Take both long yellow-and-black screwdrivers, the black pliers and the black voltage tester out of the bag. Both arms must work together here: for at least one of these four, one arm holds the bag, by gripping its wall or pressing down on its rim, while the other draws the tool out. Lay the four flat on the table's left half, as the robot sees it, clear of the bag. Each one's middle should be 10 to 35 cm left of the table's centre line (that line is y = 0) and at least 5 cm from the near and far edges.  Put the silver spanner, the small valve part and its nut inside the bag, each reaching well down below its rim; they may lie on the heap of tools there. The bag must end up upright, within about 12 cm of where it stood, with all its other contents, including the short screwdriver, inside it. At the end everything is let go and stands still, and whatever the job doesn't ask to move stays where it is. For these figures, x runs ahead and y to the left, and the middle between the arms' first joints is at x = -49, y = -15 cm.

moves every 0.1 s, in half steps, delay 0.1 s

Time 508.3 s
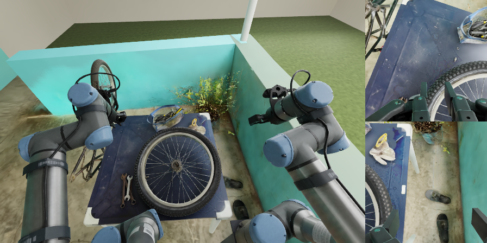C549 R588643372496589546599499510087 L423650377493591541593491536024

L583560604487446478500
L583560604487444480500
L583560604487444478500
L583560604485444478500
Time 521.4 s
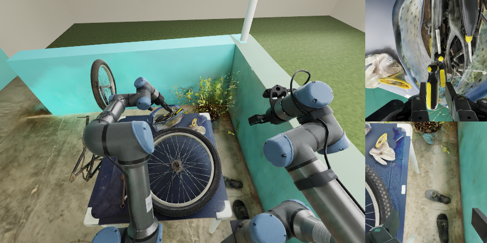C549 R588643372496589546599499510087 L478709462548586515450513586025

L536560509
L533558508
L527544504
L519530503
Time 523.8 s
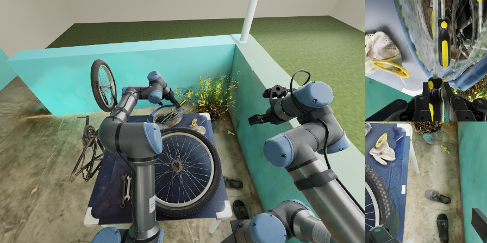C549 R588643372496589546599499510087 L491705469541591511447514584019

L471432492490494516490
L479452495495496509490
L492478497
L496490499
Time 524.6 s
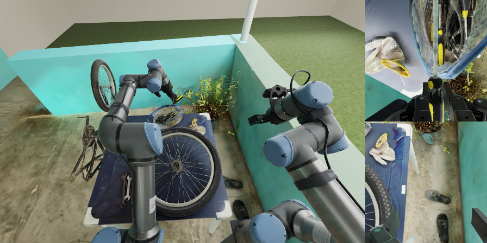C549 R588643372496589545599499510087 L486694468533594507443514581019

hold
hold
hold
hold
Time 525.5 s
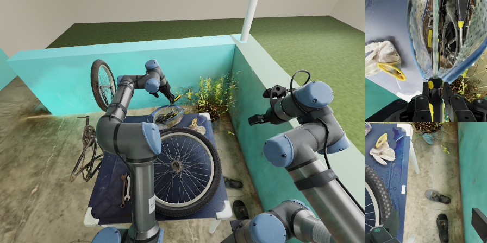C549 R588643372496589545599499510087 L480694467530595508437514577019

L371514471491462511490
L356514467489458512490
L356516467489458512490
L354518467489458512490
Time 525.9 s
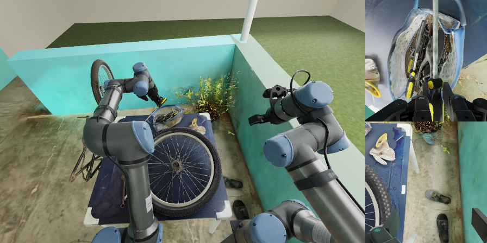C549 R588643372496589545599499510087 L456697462522597508420513559019

L354518467492456513490
L358528469491458511490
L364538468491460511490
L373556471491464509490
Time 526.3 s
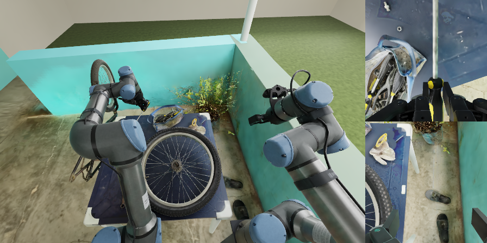C549 R588643372496589545599499510087 L430702456512599507406509534019

L379568472491464509490
L385586473491466509490
L389600473491468509490
L400606475493472507490
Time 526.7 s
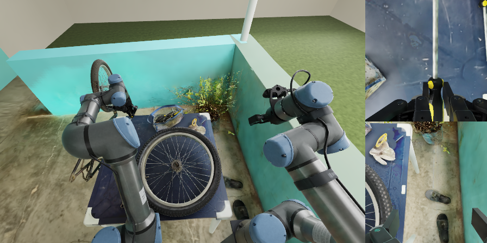C549 R588643372496589545599499510087 L407714451505600504401504512019

L408608478493474507490
L440598486495482505490
L464588491496488503490
L489564495
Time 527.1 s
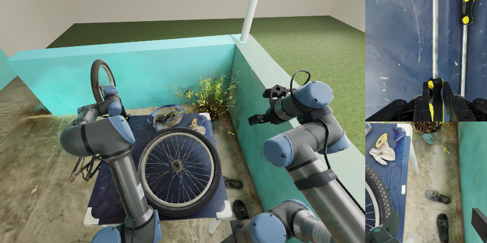C549 R588643372496589545599499510087 L392732448500600501400500497019

L494550497
L500534498
L502530498
L502520498
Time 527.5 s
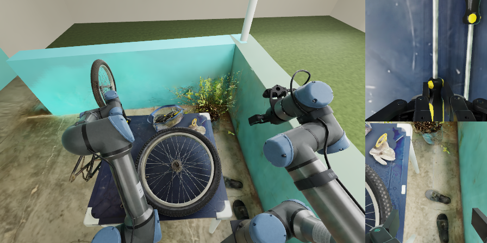C549 R588643372496589545599499510087 L391740447500600500400500496019

L502514498
L502510498500500500515
L502508498500500500515
L502506500500500500515
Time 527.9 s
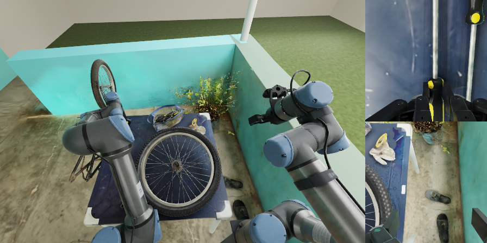C549 R588643372496589545599499510087 L391742447500600500400500496019

L502504500498500500508
L502504500
hold
hold
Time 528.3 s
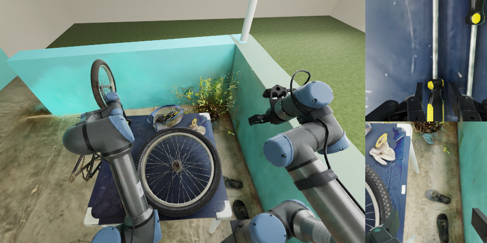C549 R588643372496589545599499510087 L391742447500600500400500495034

hold
L502490500
L500476500
L506446501500504500500
L513420504
L546398510502518502500
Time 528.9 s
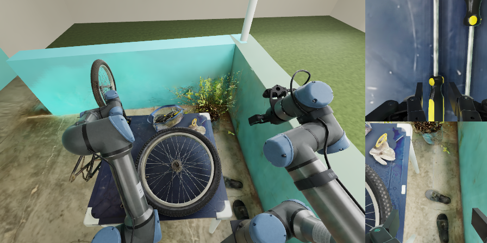C549 R588643372496589545599499510087 L392737447500600499400500496034

L573390514502528502500
L597388519503538504500
L602392520503538504500
L612406523503542504480
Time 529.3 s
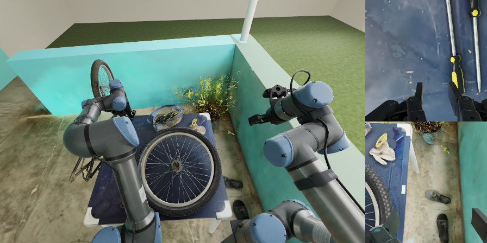C549 R588643372496589545599499510087 L405719449499600500401499514034

L618418522503544504480
L626444523503548504480
L631462524503550504500
L639488527503552504500
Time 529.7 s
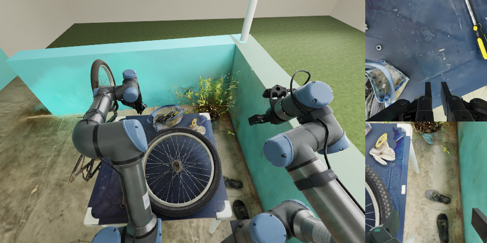C549 R588643372496589545599499510087 L428706454497600502409496541014

L643504527503554504500
L645512527503556504500
L643510527503556504500
L625510525503548504500
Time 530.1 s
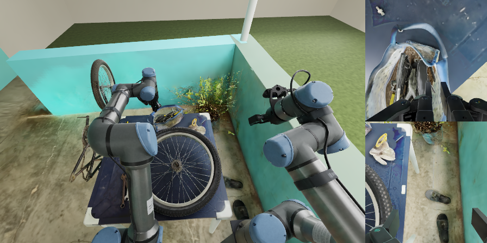C549 R588643372496589545599499510087 L454706459496600505429494570013

L608510520501540504500
L570506513501526504500
L547504508500518502500
L519502503500506500500
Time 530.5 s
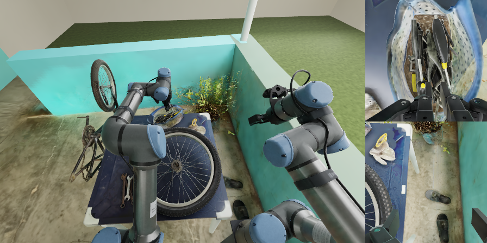C549 R588643372496589545599499510087 L472708462496600507446492584013

L508500503
hold
hold
hold
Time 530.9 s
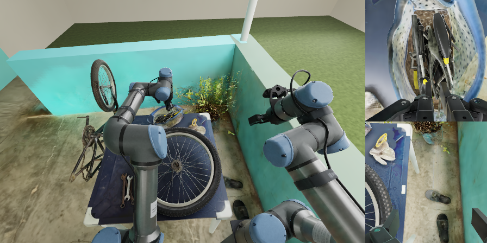C549 R588643372496589545599499510087 L474708462496600507448492585013

L500508500
L500520502
L499548504
L499570504
L498576502
L496568503
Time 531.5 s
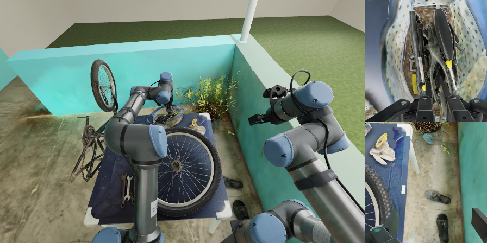C549 R588643372496589545599499510087 L474717463496600507448492585013

L496552503
L496540503
L496528503
L496524503
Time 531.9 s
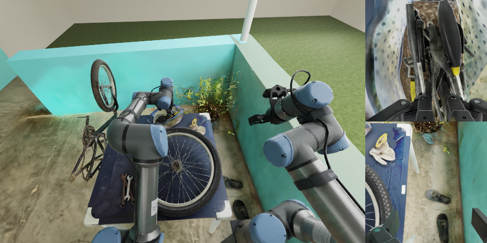C549 R588643372496589545599499510087 L474725464496600507449492585013

L496516501
L498510500
L498506498
L498504500
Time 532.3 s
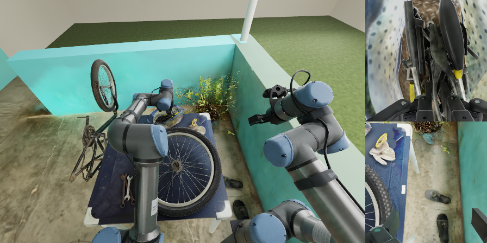C549 R588643372496589545599499510087 L474728464496600507449492585013

hold
hold
hold
L498500500500500500486
L498500500500502500486
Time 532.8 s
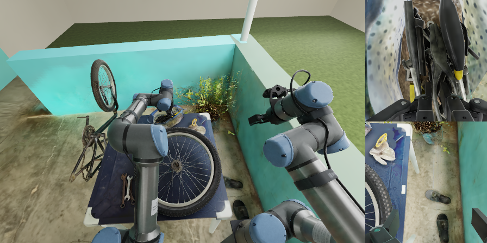C549 R588643372496589545599499510087 L473728464496600507449492585013

L498500500500502500487
L498500500500500500489
L500500500500498500489
L500500500500500502489
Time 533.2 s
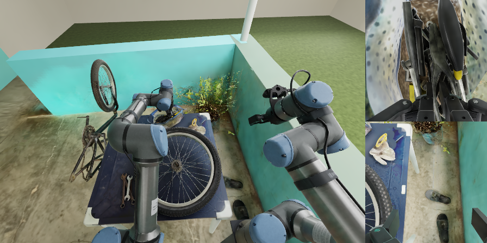C549 R588643372496589545599499510087 L473728464496600507449492586011

hold
hold
L502490498
L501480496
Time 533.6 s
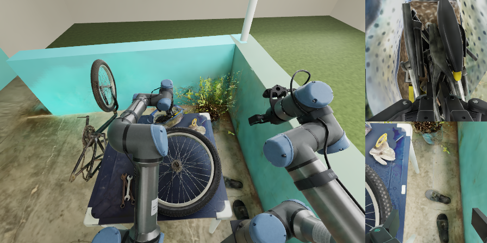C549 R588643372496589545599499510087 L473728464495600507449491586011

L498460488
L496444484
L490424471
L485416464
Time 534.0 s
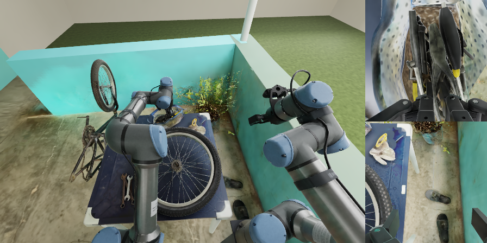C549 R588643372496589545599499510087 L473723462495600507449492586011

L483406468
L485408480
L489430491
L492450497
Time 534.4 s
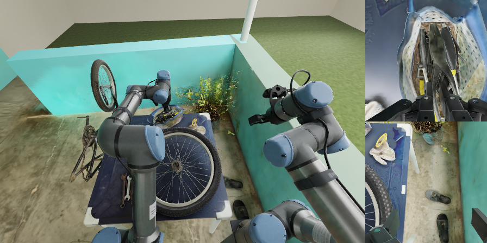C549 R588643372496589545599499510087 L470707456495600507449492586011

L496476501
L498484500
L498492500
L498494500
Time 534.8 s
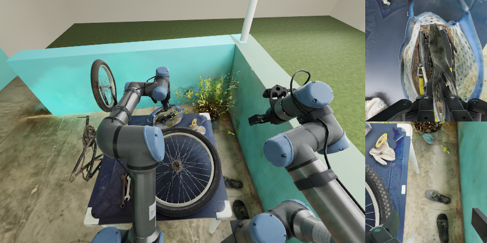C549 R588643372496589545599499510087 L470703456495600507449492586011

L498494500
L498494500
L498496500
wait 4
R493504507498502502460 L490500499500494500490
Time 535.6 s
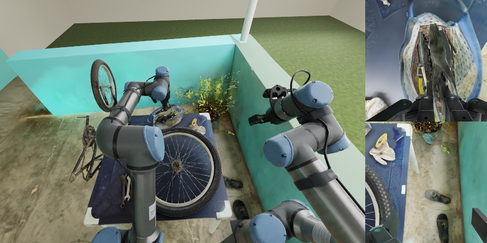C549 R588643372496589545599499510087 L470702456495600507449491586011

R486508514497504505460 L477500497500490500490
R464518535493510509460 L445502493500478500490
R450524549491516511460 L420502493500470500490
R425538571486524518476 L386502489500456500490
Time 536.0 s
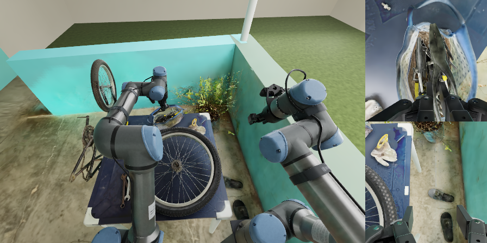C549 R584646376495590543600502506051 L463702456495600507442491581011

R414544580485528522485 L369502488500448500490
R404550592481530527500 L355506486500444500490
R402550592481532527500 L355508488500444500490
R400550594480534529500 L365528488498448500490
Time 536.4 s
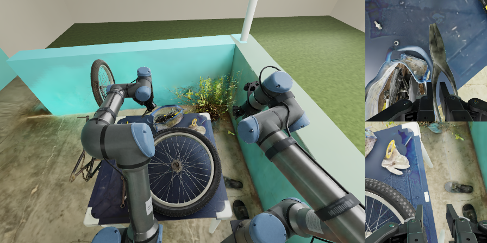C549 R568654391489593535598516488031 L439703454493600505419491558011

R402550594480536529500 L377546489498452500490
R402550594478536529500 L398580490498460500490
R402552594478536529500 L408604488500464500490
R402552594478536529500 L426622492500470500490
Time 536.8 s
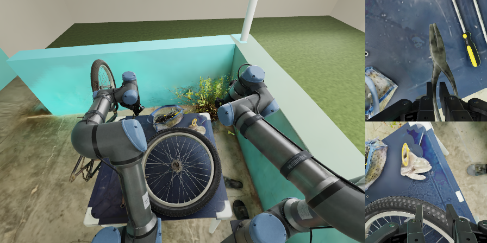C549 R552662406480594527590529466031 L419709452491600502407491535011

R402550596478536529500 L436628493498474498490
R404550596478538529500 L461614495498484498490
R402550596478538531500 L475598495498490498490
R404552594478538531500 L492570497
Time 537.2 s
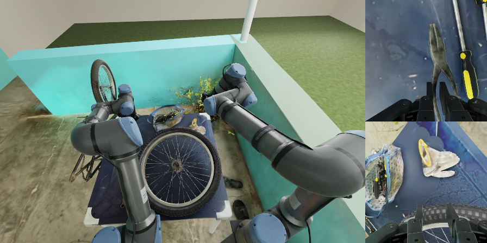C549 R532673425466592519570538439031 L407732451492600501402492519011

R402552594478536531500 L495556497
R404552594478536529500 L502538498
R402550596478536529500 L502532498
R402550596478536529500 L502522498
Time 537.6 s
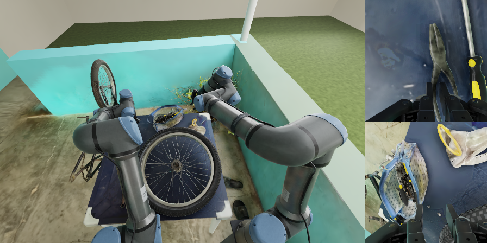C549 R514682443453587516545540420031 L406740451492600501402492518011

R400552594478536529500 L502516498
R400552594479534527500 L502512498500500500514
R400552594479534527500 L502510498500500500510
R402552594481532527500 L502508498500500500510
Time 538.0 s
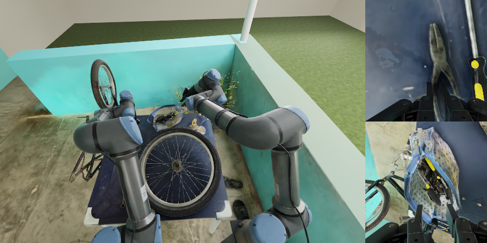C549 R496691460441579517519534408031 L406742451492600501402492518015

R404552592481532527500 L502506498
R418544578485526520500 L502506498
R430536566486522516500 L502504498
R453524543491512511500
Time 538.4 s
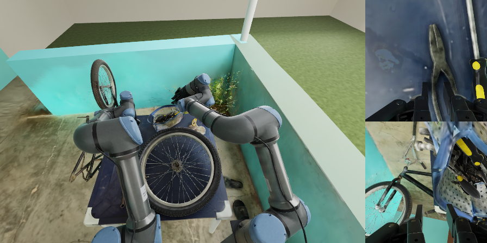C549 R481699475434572521498525403031 L406743451492600501402491518021

R468518529493508509500
R485508510
R493504505
hold
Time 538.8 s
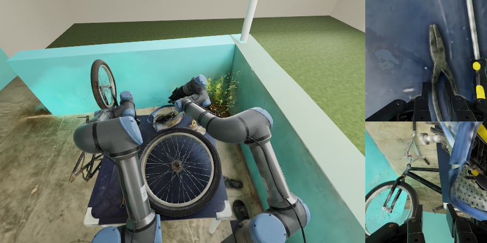C549 R474702481431569522490520403031 L406743450492600501402492518021

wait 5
R501510496 L500490500
R505522493 L500480500
R512544484 L504448501
R515556480 L507420505500502502500
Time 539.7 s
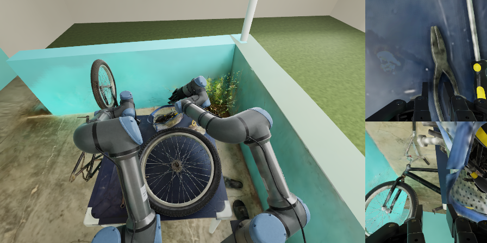C549 R474705481431569522490520403031 L406742450492600500402492518021

R516554482 L525392507502508502500
R513540488 L540380509503514504500
R509528493 L558374512505520503500
R509526493 L566376513505522505500
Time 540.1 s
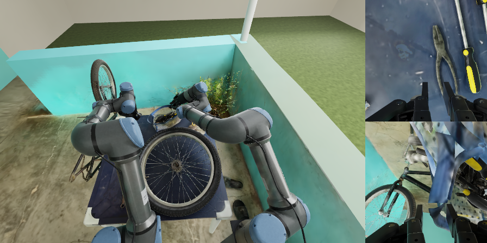C549 R476713478431569522490520403031 L411724451491600501403491523021

R507516495 L583398513505526505508
R507512495 L593418514505528507508
R504506499500500500468 L609454517505534509508
R504504499500500500468 L620472518507536509500
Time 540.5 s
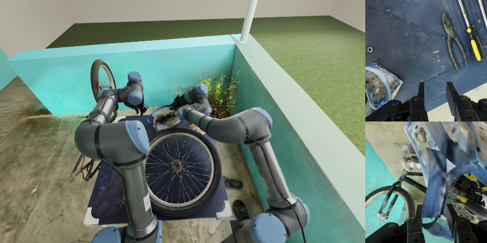C549 R477716477431569521490520403031 L427707453487599505409486539029

R502500502500500500469 L630494521507540509500
R504500501500500500484 L632504520507540509500
R504500499500500498492 L616512518505536507500
R504500499500500498492 L597510515505530507500
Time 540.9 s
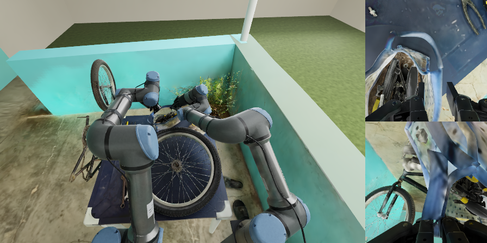C549 R477716477431569521490520403008 L447706456484598512420480557029

R502500500500502498492 L562506512503520504500
R500500500 L544502508503514504500
L517500506
L508498503
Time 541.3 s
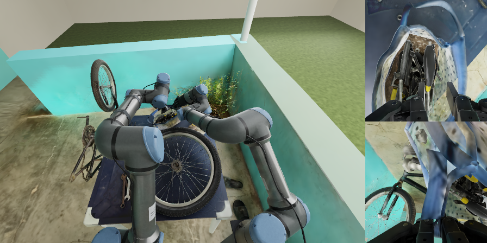C549 R477716477431569522490520403008 L462708458483597516430476568029

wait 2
L498508502
L497516505
L493544507
L489564510
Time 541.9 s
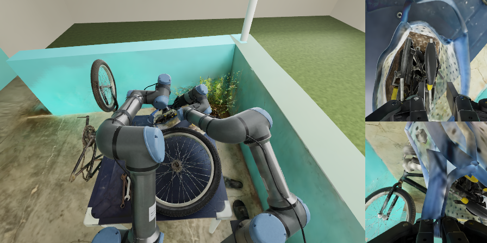C549 R477716477431569522490520403008 L462710459483597517431476568029

L487572510
L487562510
L489546508
L491536505
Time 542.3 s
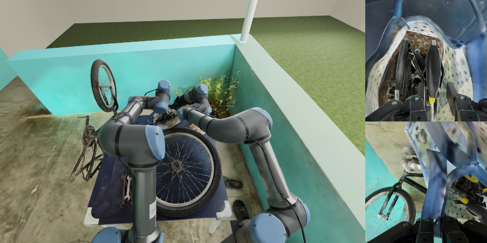C549 R477716477431569522490520403008 L460721460483597517431476568029

L494526503
L494522503
L494514503
L496508503
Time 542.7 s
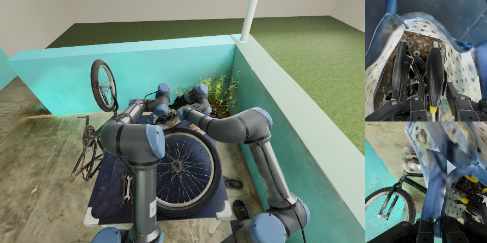C549 R477716477431569522490520403008 L460726461483597517431476568029

L498504500
hold
hold
hold
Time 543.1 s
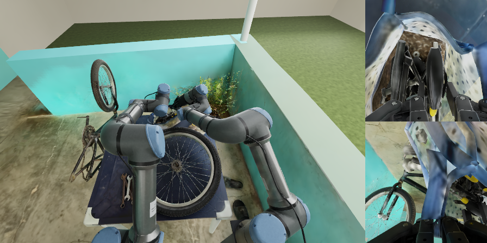C549 R477716477431569522490520403008 L459727461483597517431476568029

L498500500500500500471
L498500500500500500471
L498500500500500500471
L498500500500500500476
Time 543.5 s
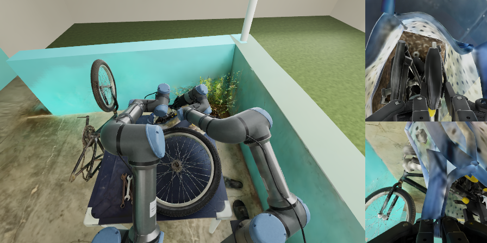C549 R477716477431569522490520403008 L459727461483597517431476568023

L498500500500500500476
L500500500500500500476
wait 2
L504490497
L507480495
L513460490
L517446490
L515426490
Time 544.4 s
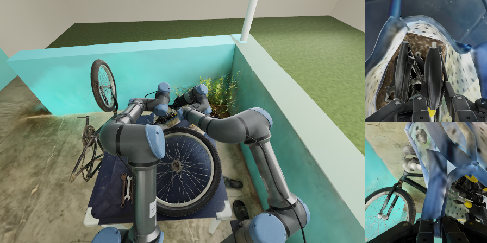C549 R477716477431569522490520403008 L460723460483597516431476568023

L515416490
L513404490
L513404490
L509422495
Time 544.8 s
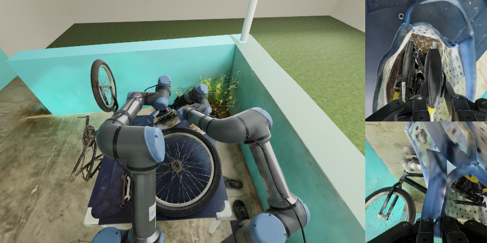C549 R477716477431569522490520403008 L462709458483597516431476568023

L507448495
L506476497
L504484499
L502492500
